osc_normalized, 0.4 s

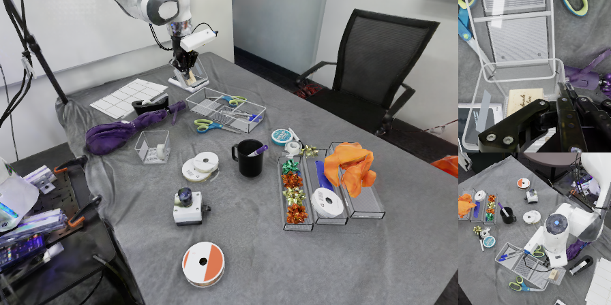R 666 162 175, 1 8 -100, -98 -21 -2, 3. Camera 269 -715 621, 40 62 -68, 81 -58 -5

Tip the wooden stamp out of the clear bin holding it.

[0.039, -0.112, -0.234, 0.418, 0.136, 0.005, 1.00]
